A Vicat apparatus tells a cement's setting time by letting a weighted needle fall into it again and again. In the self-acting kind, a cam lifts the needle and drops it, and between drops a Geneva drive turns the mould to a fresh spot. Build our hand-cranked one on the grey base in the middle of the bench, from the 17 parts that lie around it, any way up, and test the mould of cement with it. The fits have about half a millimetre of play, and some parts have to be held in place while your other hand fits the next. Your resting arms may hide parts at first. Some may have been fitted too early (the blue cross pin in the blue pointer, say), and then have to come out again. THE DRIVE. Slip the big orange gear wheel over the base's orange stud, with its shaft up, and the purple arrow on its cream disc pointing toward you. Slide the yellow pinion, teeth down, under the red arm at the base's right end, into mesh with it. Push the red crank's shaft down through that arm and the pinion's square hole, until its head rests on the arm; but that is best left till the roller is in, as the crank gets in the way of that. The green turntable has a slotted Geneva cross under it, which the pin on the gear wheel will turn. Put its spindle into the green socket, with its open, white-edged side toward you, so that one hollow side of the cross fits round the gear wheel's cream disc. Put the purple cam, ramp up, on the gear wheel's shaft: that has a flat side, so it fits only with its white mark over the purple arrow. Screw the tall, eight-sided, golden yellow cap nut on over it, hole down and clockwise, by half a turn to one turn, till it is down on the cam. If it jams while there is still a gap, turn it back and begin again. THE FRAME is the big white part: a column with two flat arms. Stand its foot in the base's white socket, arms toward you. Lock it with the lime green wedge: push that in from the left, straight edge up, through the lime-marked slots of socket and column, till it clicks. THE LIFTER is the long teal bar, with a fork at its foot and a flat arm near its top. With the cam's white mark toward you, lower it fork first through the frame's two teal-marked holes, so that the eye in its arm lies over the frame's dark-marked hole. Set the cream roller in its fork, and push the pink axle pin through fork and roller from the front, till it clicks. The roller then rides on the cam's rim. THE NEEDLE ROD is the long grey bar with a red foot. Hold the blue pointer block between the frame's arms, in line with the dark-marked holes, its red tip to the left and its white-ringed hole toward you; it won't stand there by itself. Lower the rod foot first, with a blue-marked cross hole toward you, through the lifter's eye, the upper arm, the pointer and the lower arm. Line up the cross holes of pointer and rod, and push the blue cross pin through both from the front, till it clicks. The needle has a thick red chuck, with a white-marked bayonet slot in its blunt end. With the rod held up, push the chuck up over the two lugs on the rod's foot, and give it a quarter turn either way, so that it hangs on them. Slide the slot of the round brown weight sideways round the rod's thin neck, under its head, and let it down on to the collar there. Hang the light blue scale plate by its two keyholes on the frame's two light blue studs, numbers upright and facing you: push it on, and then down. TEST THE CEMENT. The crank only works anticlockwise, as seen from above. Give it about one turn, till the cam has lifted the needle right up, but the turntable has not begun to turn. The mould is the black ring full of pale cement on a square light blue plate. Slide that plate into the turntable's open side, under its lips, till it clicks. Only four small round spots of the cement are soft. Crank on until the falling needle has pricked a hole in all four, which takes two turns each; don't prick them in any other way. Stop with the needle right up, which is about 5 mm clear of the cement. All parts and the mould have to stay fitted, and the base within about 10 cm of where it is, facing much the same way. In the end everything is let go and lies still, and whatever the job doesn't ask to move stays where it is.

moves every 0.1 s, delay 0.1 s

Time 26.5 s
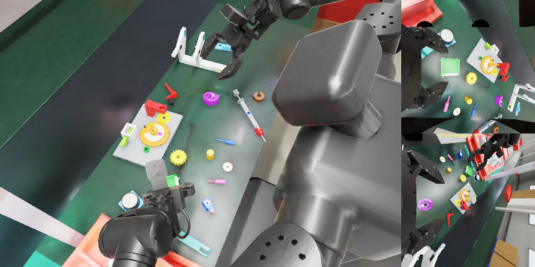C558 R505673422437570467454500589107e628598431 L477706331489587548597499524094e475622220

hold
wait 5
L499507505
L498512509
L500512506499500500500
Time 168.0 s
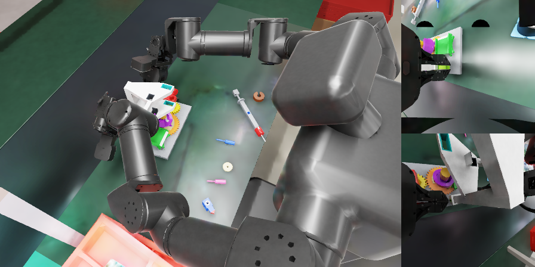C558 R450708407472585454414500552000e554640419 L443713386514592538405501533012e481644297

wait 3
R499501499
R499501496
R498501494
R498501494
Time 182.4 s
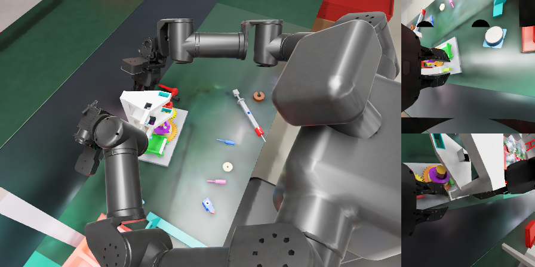C558 R444702401470583453416500554041e550639417 L441702368516592535411498546037e473645276

R493479537500507501540 L505497484499512503500
R500479537500508501540 L506497482499513504500e492492477
R506478537499509502534 L508496481499515505500e491490475
R507486529500506502522 L502496486499510504500
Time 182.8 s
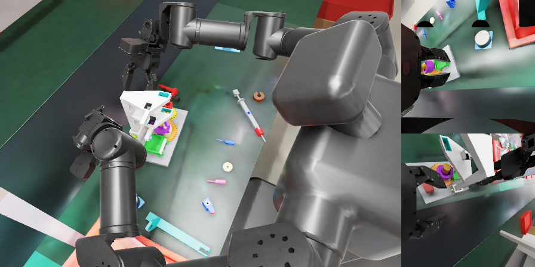C558 R443691413463581454422500562096e552635421 L444701359518594530424494565037e471643267

R517494522500506501511 L504496487499510503500
R529495518499507501500 L506496484499513503500
R529497521500507501500 L504496484499511503500
R530498518500506501500 L504496486499510503500
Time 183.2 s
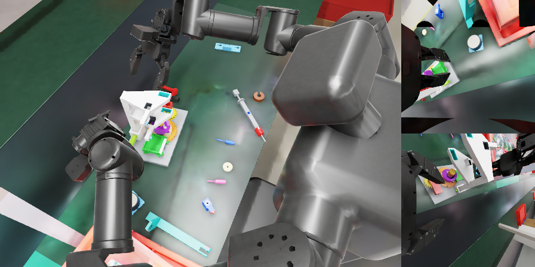C558 R451688419458579455426499568107e563636426 L447700354519595525435493576037e469641259

R534498515500506501500 L505496486499512504500
R537499517500507501500 L504496485499512504500
R537499516500507501500 L504496484499511504500e495487483
R537500517500507501500 L504496484499511504500e495486483
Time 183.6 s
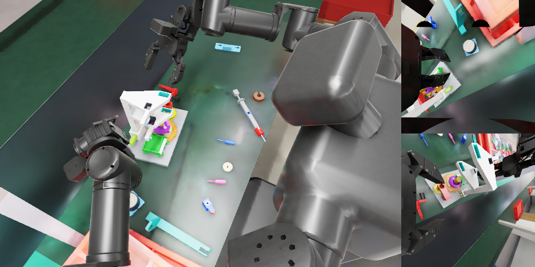C558 R464686422453577456431499572107e579637430 L450699348519596521450491586037e468638253

R536499517500507500500 L504496485499512504500
R537500517500507500500 L505496485499512503500
R537498517501507501500 L505496484499512503500
R537500517501506500500 L504496484499511503500
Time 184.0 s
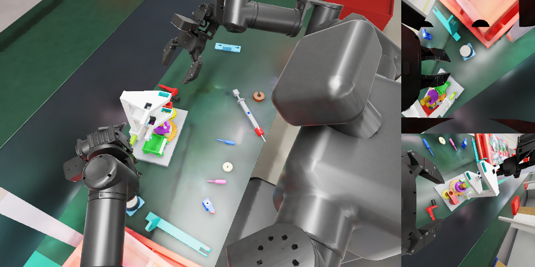C558 R477684425448575459437499578107e595634432 L452697342518597516466491594037e468634247

R537499516500506500500 L504496484499511503500
R538499516500507500500 L504496484499512504500
R538500517501507500500 L504496485499512504500e497485487
R538500515501506500500 L505496485499512504500e497484487
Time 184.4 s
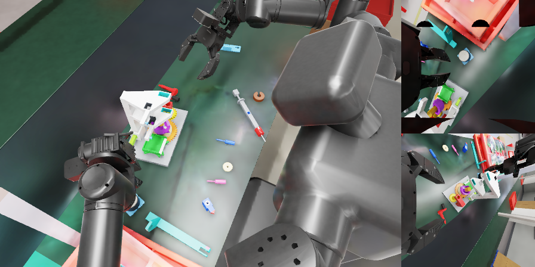C558 R491682429443572461443500582107e612628432 L455696335516598512483491598037e468631242

R539500514500506500500e538497485 L504496484499512504500
R536500513500506500500e533510480 L504496485499511503500
R529491505500507500500 L504496484499512504500
R523480496500508500500 L504496483499513504500
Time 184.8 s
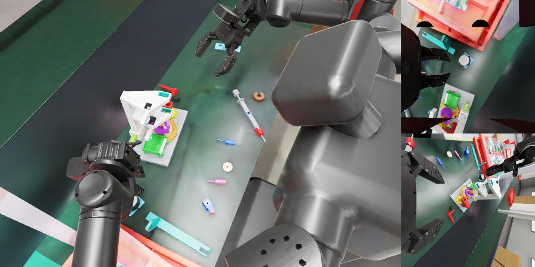C558 R503680431440571463448501585107e624627427 L457695330513599508499492600037e468627237

R517477495500506501500 L504496485499511503500e499486490
R509488500501503501500 L504496483499513504500e500483488
R503498505 L506495480499516505500
R501501506 L507494478499517505500
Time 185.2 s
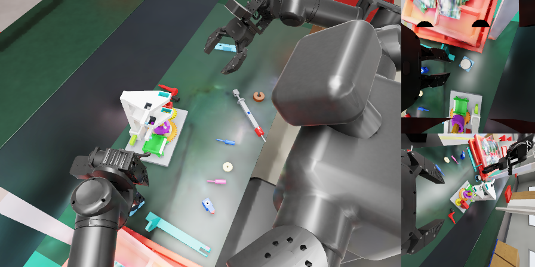C558 R508674427438570465452501588107e630630422 L460693322509600503523495597037e468622232

R501501507 L508494478499517505500
R501501507 L503496487499510503500
R500501505 L503499489499509503500e500488494
R500501503 L504499487499510503500e501486493
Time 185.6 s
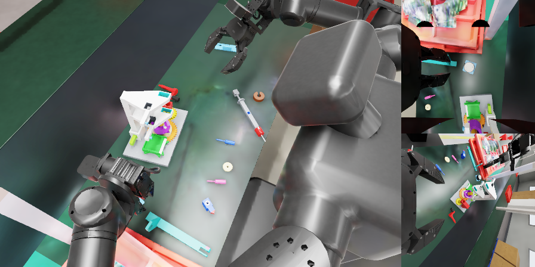C558 R509674428438570466453501588107e630630421 L463692316505600501539497592037e470619228

L503499487499509503500
L500503494500504502500
L499507498
L500508499
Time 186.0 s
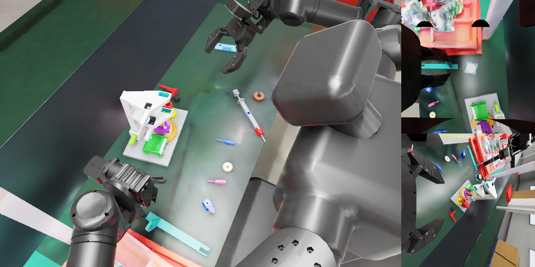C558 R509674429438571467453501589107e630630421 L464693312502600500548499588037e470616226

L500508499500501500500
L499508499e498494501
L499508499e498492502
L497505498
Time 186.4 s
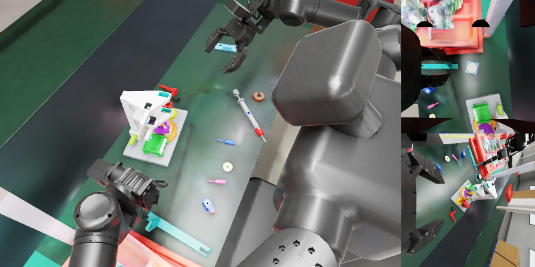C558 R509674429438571467453500589107e630630422 L465696312502600500549499587037e470616226

L498502500
L498500501
L498500501
L497500500
L498500500
hold
